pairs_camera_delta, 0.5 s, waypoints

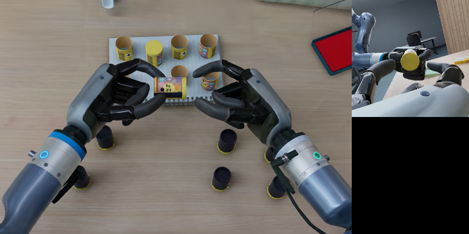R 32 -40 760, -97 -15 -18, -1 -76 65, 48, tips 16 47 143, 13 130 146, 1 82 87, -17 76 79, -36 79 73. L -19 -41 757, 93 -25 -26, -2 -75 66, 30, tips 12 54 145, 14 120 143, 21 79 98, 37 78 84, 54 84 80. Camera 879, 1 -41 -91

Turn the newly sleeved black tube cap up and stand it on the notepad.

R: position x=-27 y=-1 z=+0 rotation rx=-0.4 ry=+0.6 rz=+1.2 grip=+5 thumb thumb_x=+0 thumb_y=+0 thumb_z=+0 index index_x=+0 index_y=+0 index_z=+0 | L: position x=+0 y=+0 z=+0 rotation rx=+0.1 ry=+0.0 rz=+0.0 grip=-5 thumb thumb_x=+0 thumb_y=+0 thumb_z=+0 index index_x=+0 index_y=+1 index_z=+0
